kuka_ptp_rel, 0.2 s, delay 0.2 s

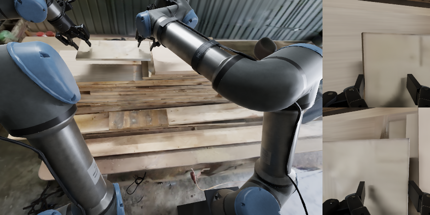R joints -61 -124 -62 -67 102 31, 734 11 364, 15 33 -93, 1 -94 -33, 62. L joints -71 -118 -67 -82 69 16, 737 313 360, 16 -33 -93, 0 -94 33, 62. Camera 25 43 849, 55 -13 -82, -10 -99 9

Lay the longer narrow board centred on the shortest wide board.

R: PTP_REL {A1 -0.89, A2 0.50, A3 -0.70, A4 -0.02, A5 0.27, A6 -0.87}
R: GRIP(61.6)
L: PTP_REL {A1 -0.97, A2 0.02, A3 -0.10, A4 0.42, A5 0.05, A6 -1.04}
L: GRIP(61.6)
